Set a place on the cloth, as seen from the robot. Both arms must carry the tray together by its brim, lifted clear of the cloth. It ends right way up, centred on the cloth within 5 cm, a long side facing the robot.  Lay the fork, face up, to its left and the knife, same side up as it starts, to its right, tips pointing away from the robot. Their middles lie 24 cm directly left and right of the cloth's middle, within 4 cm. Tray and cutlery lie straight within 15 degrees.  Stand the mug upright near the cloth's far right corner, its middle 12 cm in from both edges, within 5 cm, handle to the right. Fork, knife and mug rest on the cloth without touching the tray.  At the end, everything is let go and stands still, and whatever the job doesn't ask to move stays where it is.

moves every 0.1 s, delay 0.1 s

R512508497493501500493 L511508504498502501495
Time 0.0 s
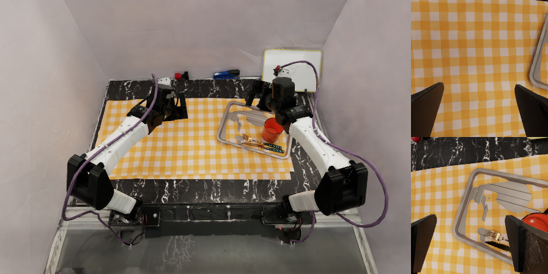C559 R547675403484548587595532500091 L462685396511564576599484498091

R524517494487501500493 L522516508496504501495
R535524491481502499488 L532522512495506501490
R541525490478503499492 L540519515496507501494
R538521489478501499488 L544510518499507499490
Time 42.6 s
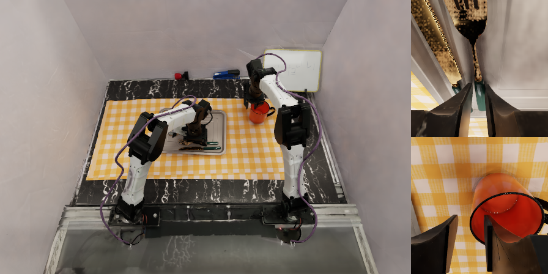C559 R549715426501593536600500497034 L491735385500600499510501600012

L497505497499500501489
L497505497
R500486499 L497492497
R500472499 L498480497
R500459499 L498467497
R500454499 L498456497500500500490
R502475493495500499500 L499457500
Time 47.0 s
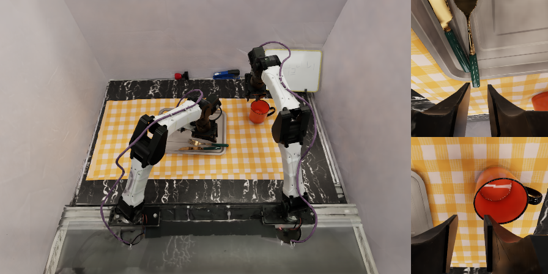C559 R548701426500593536600501497034 L504723384509600504517495598019

R501502499 L500513495498499502500
R501502499 L500504498
hold
L500497500
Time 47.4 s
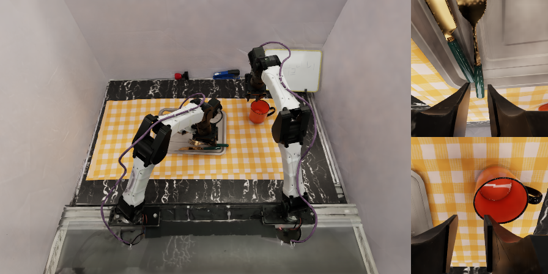C559 R548701426501593536600500497034 L504728383507600501518498598019

L500497500
L500497500
L500497500
L500497500
L500497500
L500497500
L500498500
L500497500
L500501500500500500500
L500505500499499501500
L500508499
L499512499498499502500
L499515499498499502500
L499518499497499503500
L500518499497499503500
L500515499498499502500
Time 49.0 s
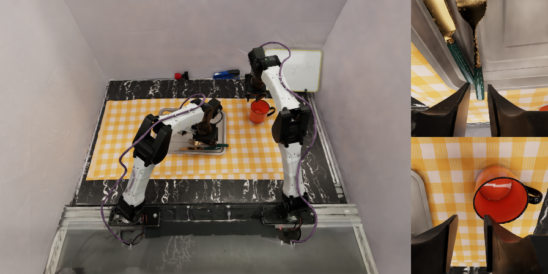C559 R548701426501594535600500497034 L504729383506600500518499598019

L501510500
L502507504
L502508506
L502511507
L503513507
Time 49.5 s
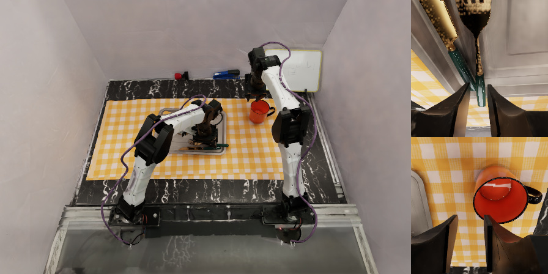C559 R549701426501594535600500497034 L503731382505600498518501598019

L503511507
L504507508
L503507507
L503507507
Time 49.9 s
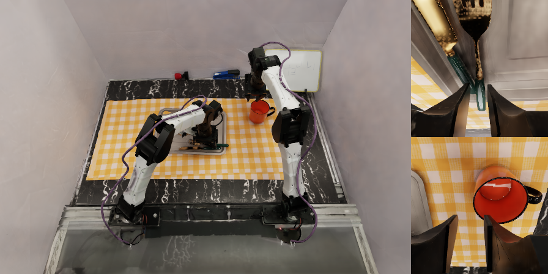C559 R549701426501594535600500497034 L503733382505600498518501598019

L503507507
L503506506
L502506506
L501506503
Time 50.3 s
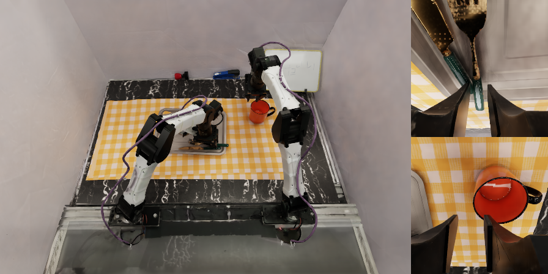C559 R549701426501594535600500497034 L504733383505600498518501598019

L500503502
L501498501
L500498501
L500498501
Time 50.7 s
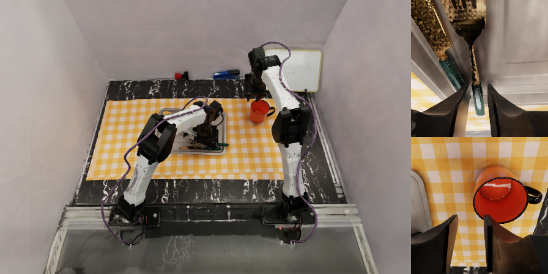C559 R549701426501594535600500497034 L504735383505600498518501598019

L500498501
hold
hold
L501498501
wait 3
L501498501500500500493
L500498501500500500493
L500499500500500500495
hold
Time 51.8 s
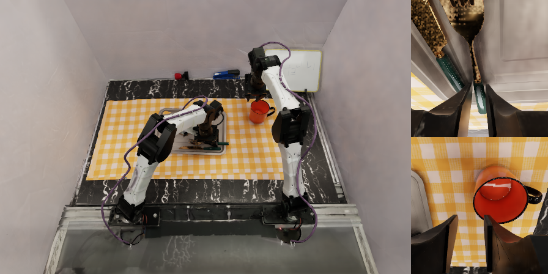C559 R549701426501594535600500497034 L505734384506600498518500598013

L499501498
L499501498
L498501498499500501487
L498501498499500501487
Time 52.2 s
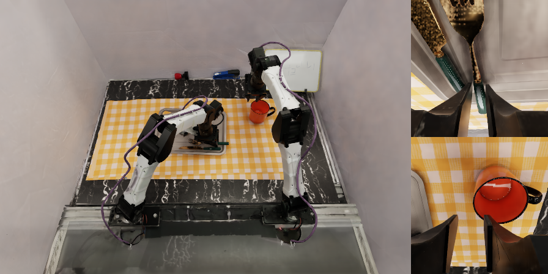C559 R549701426501594535600500497034 L505734384506600499518500598013

L499501499500500500488
L499501498500500500488
L499501499500500500488
L499494499
L499488499
L499481499
L500474500
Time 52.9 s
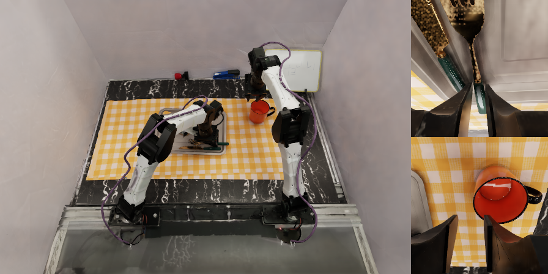C559 R549701426501594535600500497034 L504734383505600497518502598013

L501468502
L502466502
L501471501
L501475501
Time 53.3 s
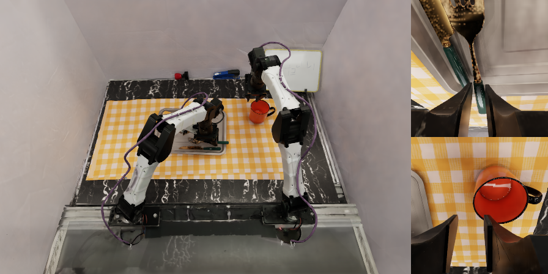C559 R549701426501594535600500497034 L504730383504600496518503598013

L501479501
L501481502502500498490
L503480503503500498490
L503481503503500497490
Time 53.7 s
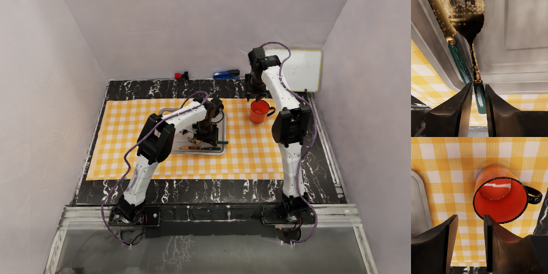C559 R549701426501594535600500497034 L504729383503600495518504598013

L503483503503500497490
L501486502503500498490
L501491501
L500497501
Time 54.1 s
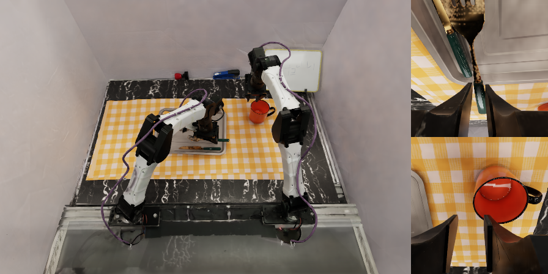C559 R549701426501594535600500497034 L505725384505600498518501598013

hold
L500503500
L500503500
L500503500
L500503500
L500503500
L500503500
L500503500
L499503500
R491500493501493500500 L486503501500506501490
R482500485501486500500 L473503502500512502490
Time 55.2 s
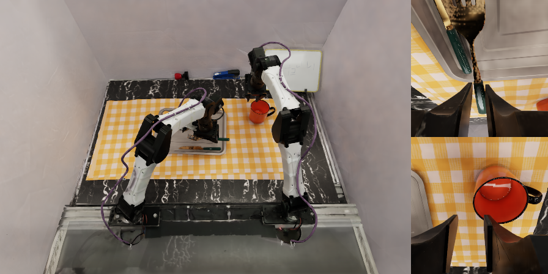C559 R549702426501594535600500497034 L505724384506600499518500598013

R474499479502480500500 L461503503500518502490
R468486482507476502500 L453501503501521502490
R461478485511473504500 L452497503503524501490
R460480486512472505500 L455494502504526501490
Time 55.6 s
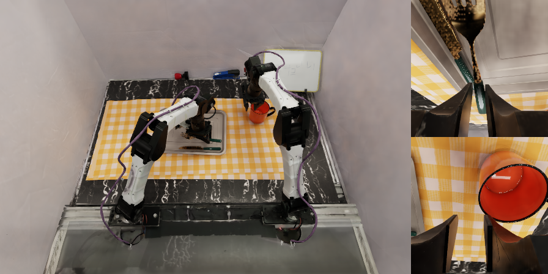C559 R545708417497596528599499512034 L494726385503600496530503595013

R462485486511473504500 L457495502504527501490
R463490486509473504500 L457497502503527501490
R463493486509473504500 L455500501503527501490
R462494484508473504500 L454500501502527502490
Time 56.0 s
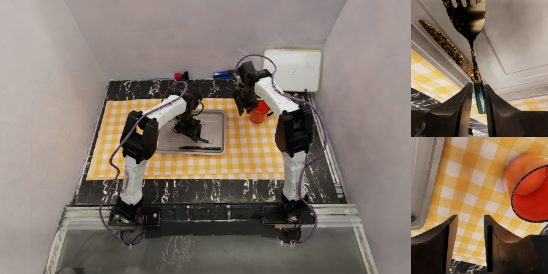C559 R536708411488595530593500536034 L481725386502600497549501587013

R463494483508473504500 L453500501503527502490
R462492483509473504500 L454499503503528502490
R462493483509472505500 L453501502503528501490
R462495482508472505500 L453501502503528501490
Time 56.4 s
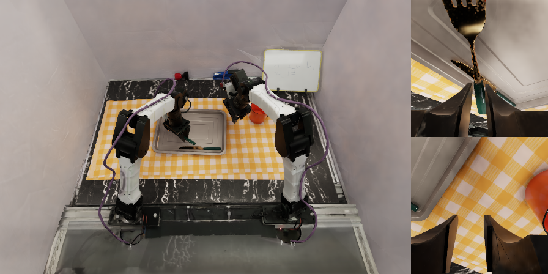C559 R528712404480594528582501557034 L467725387500600498567501574013

R462496482508472505500 L453503502502527501490
R462498482508473505500 L454502503502527501490
R462499480507473505500 L454503503502527500490
R462499480507473505500 L454504503502528500490
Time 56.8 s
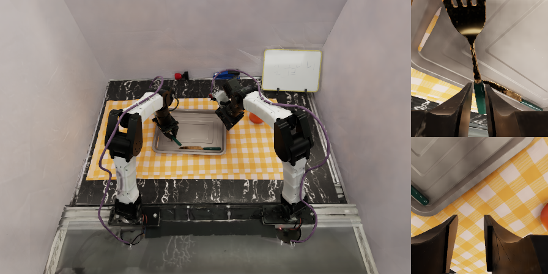C559 R521715398473593524568501574034 L455725388500600498579501561013

R462499480507472506500 L453504502502528500490
R462500480507472506500 L454504503502528500490
R462501479507472506500 L454504504502528500490
R461501479506473506500 L454505504502528500490
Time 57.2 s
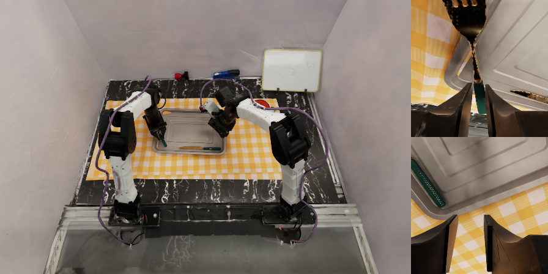C559 R512720390466592517545501589034 L439727390500600499592500540013

R463501480506474506500 L457506504501526500490
R466500482505476506500 L462507503501524500490
R471500484504480505500 L469508503500521500490
R478499489503485504500 L480508503500516500490
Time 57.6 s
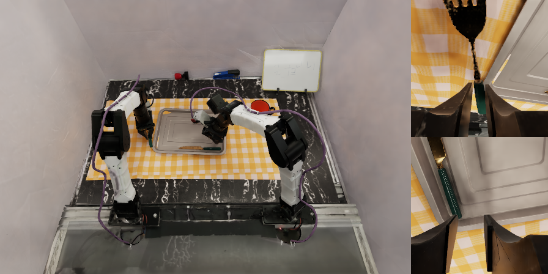C559 R504723385461591512526499597034 L427727391500600500597500523013

R480500490503488504500 L484508503500514499490
R482502490502489504500 L486509504500512499490
R483503489501489503500 L486509505500510499490
R483502489501490503500 L486510506500508499490
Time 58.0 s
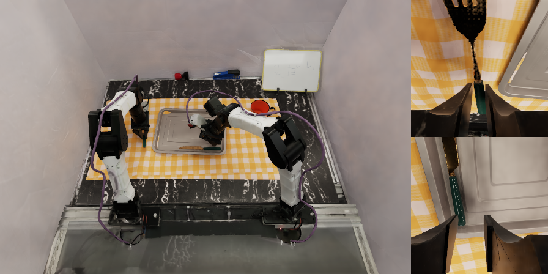C559 R501723382458590510515496599034 L422727391500600500600500510013

R483502490500491503500 L488510506500508499490
R484503490500491503500 L489510507500507499490
R485504489500491502500 L490509507501507499490
R485505489500492502500 L490508507501507499490
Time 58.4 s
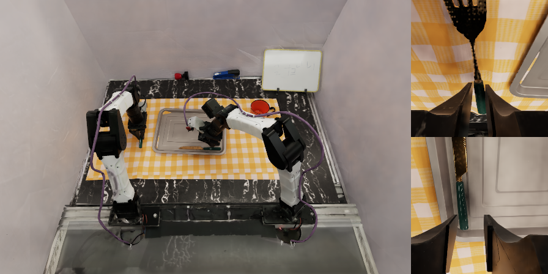C559 R498723381457590508508495600034 L417727391500600500600500503013

R487506490499493502500 L493508506501505499490
R489505492498495502500 L495508506501504500490
R491505493498496502500 L498508506
R492505494498497501500 L498508506
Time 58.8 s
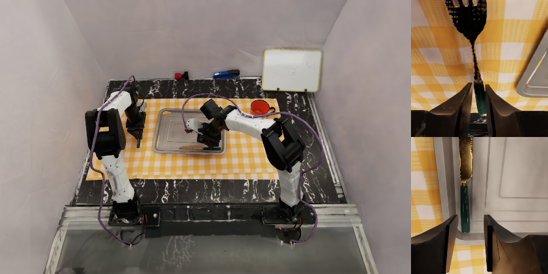C559 R497724380456590507504494600034 L416728391500600500600500500013

R492504494498497501500 L499508505
R492504494498497501500 L499508505
R493503495499497501500 L500507505
R494501497 L500505504
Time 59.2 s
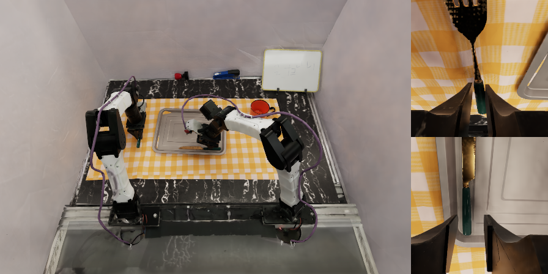C559 R496725379456590505503496600034 L415729392500600500600500498013

R496498499 L500501503
R498498501 L500499502
R499498502 L500498501
R500498501
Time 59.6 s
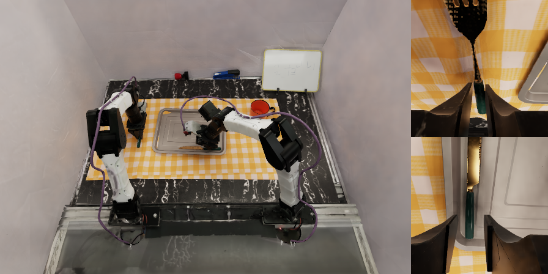C559 R495725378455589504501496600034 L415730393500600500600500498013

R499498501
R500498501
R500498501
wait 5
R497499500500503501493 L499503499
R494499500500505501493 L499507498
R494503499499505500495 L499509498
R496507499498504499500 L500511496
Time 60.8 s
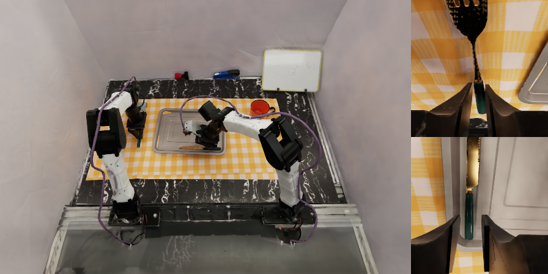C559 R494725378454589504501496600028 L415730393500600502600500498013

R499511500497504498500 L500512493
R501514502497504497500 L500514491497499499490
R501516502497504497500 L501514490496499499490
R501514503497503497500 L501514491496499499490
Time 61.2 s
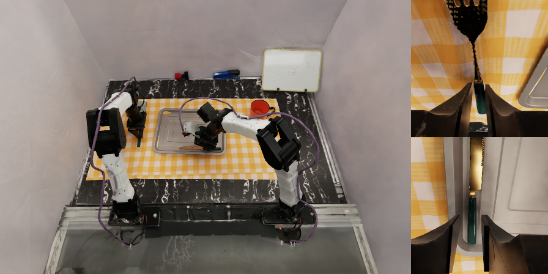C559 R494728377456590503502498600028 L415731394500600504600500498013

R500509504499503498500 L501514490496500499490
R499508505499503498500 L502515490496500499490
R500508505499503498500 L502516489496500499490
R500507505499503498500 L502516489495500499490
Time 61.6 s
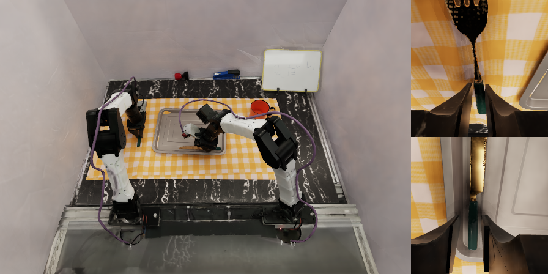C559 R494731377457590501502500600028 L415731395500600504600500498013

R500509506499503498500 L502516488495500499490
R500509506498503498500 L502516489495500499490
R500508506499503498500 L502515489496500499490
R501507505499503498500 L502514489496500499490
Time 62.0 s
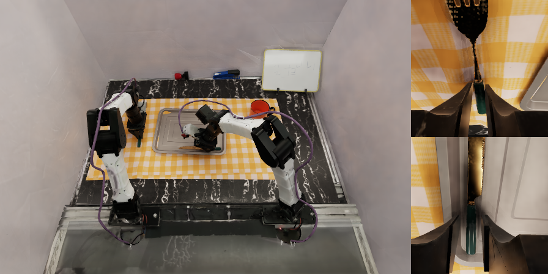C559 R493732377458591501502500600028 L415732395500600504600500498013

R502506502499503498500 L502514488496500499490
R503506502498503498500 L502512489496500499490
R502506502498503498500 L502512489496500499490
R502506502499503498500 L502511489496500499490
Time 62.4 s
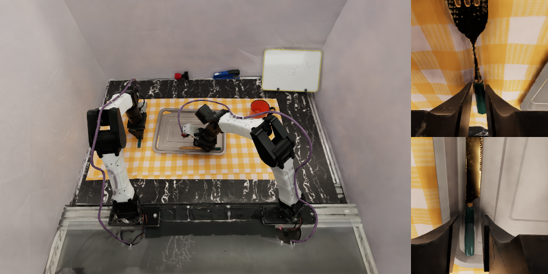C559 R493732378457591501502500600028 L415733395500600504600500498013

R503506501498502498500 L502510490496500499490
R504506499498502498500 L501507493497500499490
R504506499499501498500 L501504497
R505505499 L501502499
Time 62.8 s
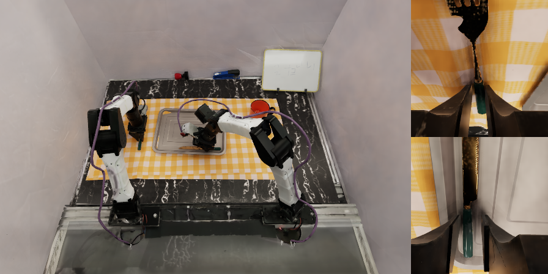C559 R492732378457590501503500600028 L415735392500600501600500498013

R505505498 L501502498
R505505498 L501502499
R505505498 L501502499
R504505498 L501502499
R504505498 L501502499
R504505498 L501502499
R504505498 L501502499
R504505498 L501502499
R504504498 L501502499
R504504498 L501502499
R504504498 L501502499
R504504498 L501502499
R504504498 L501501499
R504504498499501498485 L501501499499500500518
R503504498499501498485 L501502499499500500518
R504504497498500498488 L501501499499500500517
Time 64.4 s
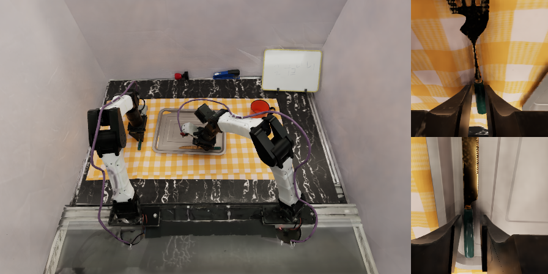C559 R492732379457590502504499600019 L415735392500600501600500498020

R503504495 L502501500
R503504495 L502501500
R503504495 L502501500
R503504495 L503501501
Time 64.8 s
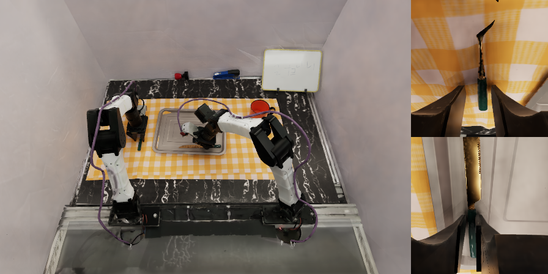C559 R492732380458590503505499600013 L414735392500600501600500499029

R503504495497500499487 L503501501
R503504495497500499487 L502501501
R503504495497500499489 L502501501
R503504495497500499489 L503501501
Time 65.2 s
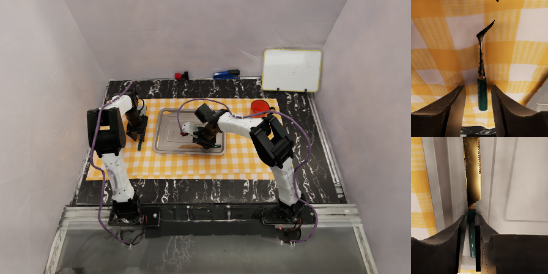C559 R492732380458590503505499600012 L414735392500600501600500499029

R503504495497500499489 L502501501
R503495495 L502492501
R503487495 L502482501
R503479495 L502473501
R503471495498500499490 L502463502
R501463496 L501455505503500501500
R498455500 L500450507504500501500
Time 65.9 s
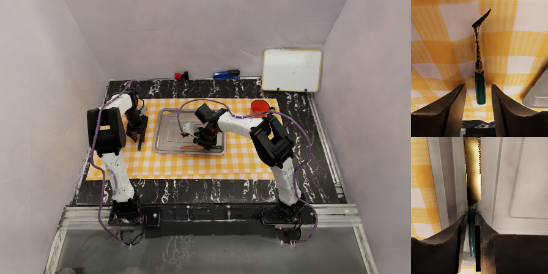C559 R493732378460592501505501600012 L415734390502600497600498499029

R494456504503499504490 L500457506505500502500
R490459506504499506490 L499463506505500502500
R488462508505499507490 L499469505506500502500
R486462510506499509490 L499470507507500502500
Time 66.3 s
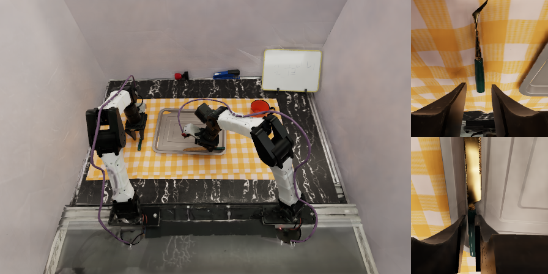C559 R497731375466594496505506600012 L415729390502600494600498499029

R484462512507499509490 L499470509508500502500
R484462512507499510490 L499471510508500502500
R485464511507499509490 L499472510508500502500
R488470508506499508490 L499477508507500502500
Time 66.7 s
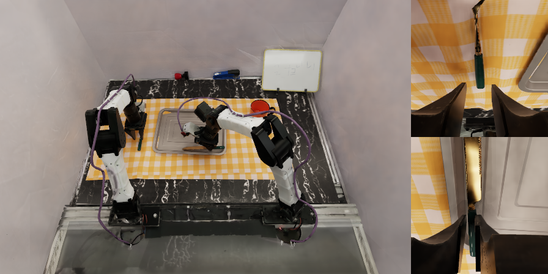C559 R496728376465593497505505600012 L415726391502600496600498499029

R492478504504499506490 L499487504504500502500
R495490501501499504490 L499497500
R498500499 L500504499
R499506499 L500506499
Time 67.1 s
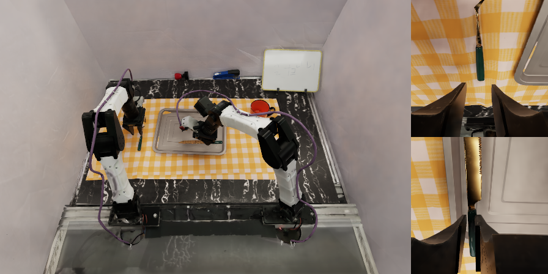C559 R493720378459591502505500600012 L415720393502600502600498498029

R500506500 L499506499
R500506500 L499506500
R501506500 L499505500
R501506500 L500505500
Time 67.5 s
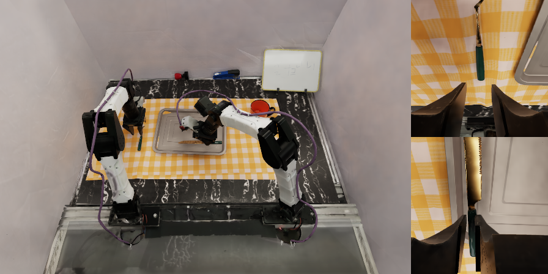C559 R493720378458591501504501600012 L415720392501600502600499498029

R501506500 L500505500
R501506500 L500505500
R500505500 L500505500
R500505500 L500503500
R500505500
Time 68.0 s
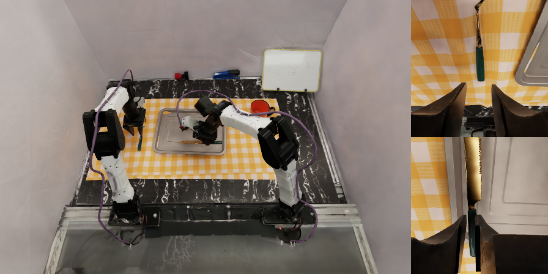C559 R493720378458591501505501600012 L415721392501600500600499499029

R500504500
hold
hold
hold
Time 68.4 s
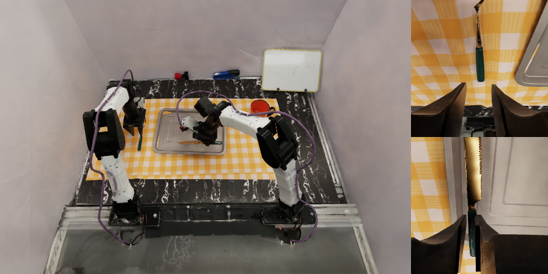C559 R493721378458591501505501600012 L415721392501600500600499499029

R509500501500508499490 L496493494505500500516
R518500502500516499490 L492485488510499500516
R526500503500524499490 L489478482514499500527
R532495505501529499490 L487466482518499500516
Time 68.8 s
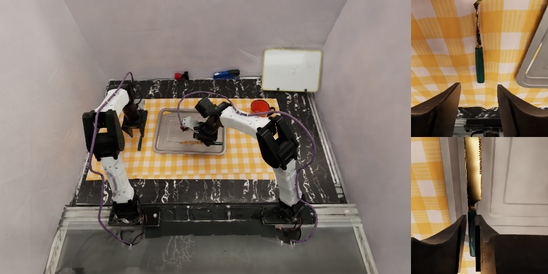C559 R495724378459591501510503599012 L415722389501600501600499499047

R529484509504532501490 L484462488522499500527
R526479512506532502490 L484466488522500500516
R525481511505533502490 L486471486520501499527
R526486510504533501490 L488473486519502499516
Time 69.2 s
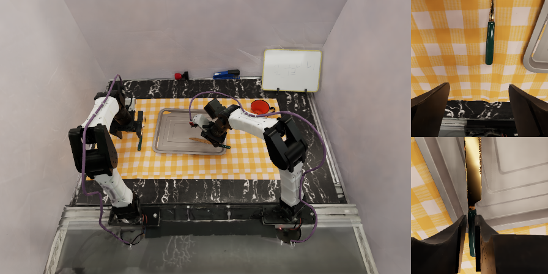C559 R504724379462592511535503594012 L410712383499598518600501503077

R528490509503533501490 L492480493515502499512
R528491509503533500490 L496488499510503499500
R528491510504533500490 L500495503506503499500
R527490511505534500490 L501500502503503499500
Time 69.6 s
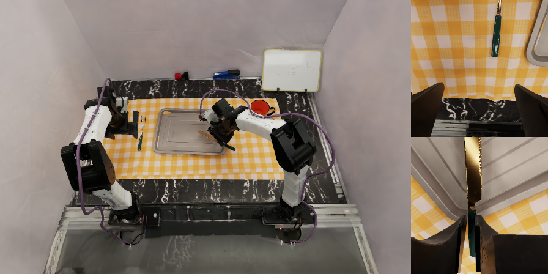C559 R511724381467592520559503581012 L408706380498595530600501504090

R527491511505534500490 L500501501503503499500
R528492511505534500490 L500501500503503499500
R528493512505534500490 L500500500502502499500
R528494512505534500490 L500497501
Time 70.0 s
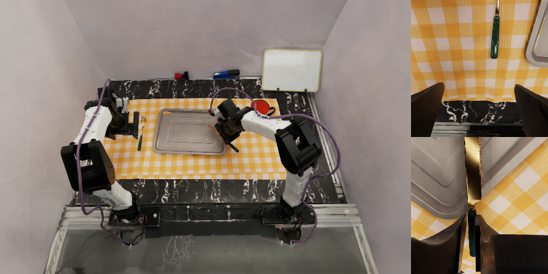C559 R518725383475592529579502561012 L408707380500595531600500502090

R528495512504534500490 L500495502
R528495512505534500490 L500495502
R528495512505534500490 L499497501
R528496512505534499490
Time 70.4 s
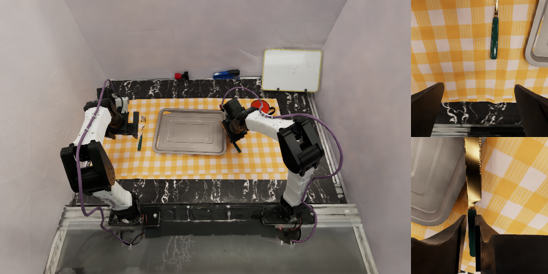C559 R524726385483593534592502540012 L408707380500595532600499501090

R526496512505534499490
R525498512505533499490
R521507509504525498490
R518516506504517498490
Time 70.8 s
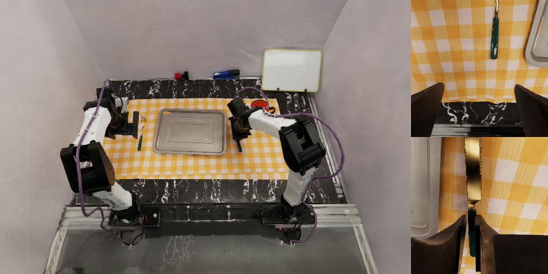C559 R531727389494592538599502510012 L408706380500595533600499501090

R513521503503511497490
R511523501502508497490
R508515503502506497490
R507507503503505497490
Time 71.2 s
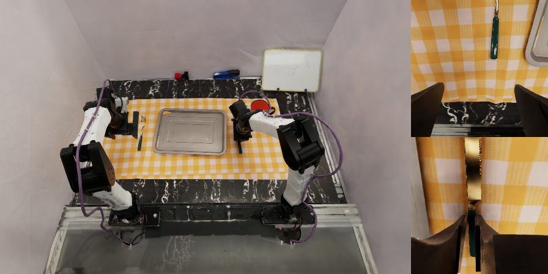C559 R533731389497592539600502502012 L408706380500595533600499501090

R507502503503505497490
R508502502503505497490
R508502501502505497490
R509502500502505496490
